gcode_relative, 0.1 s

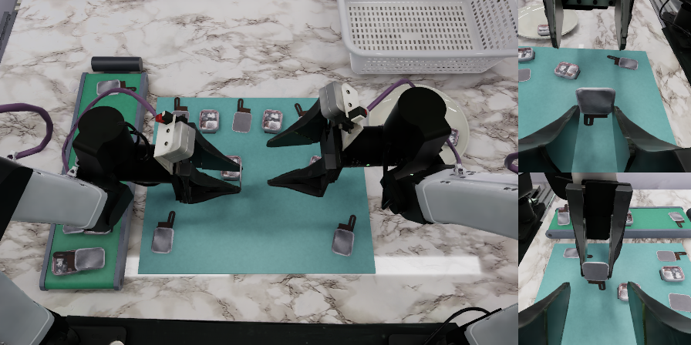R 264 -21 158, -5 100 -1, 100 5 0, 59. L 255 42 113, 1 -100 -4, -100 -1 6, 34. Camera 7 3 704, 40 0 -92, 2 -100 1

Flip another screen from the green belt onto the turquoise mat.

T1 G91 G1 X-0.1 Y2.5 Z-0.6 A-0.3 B-0.1 C0.0 S59.9
T2 G91 G1 X-0.4 Y-2.4 Z0.0 A-0.1 B-0.1 C-0.1 S23.4
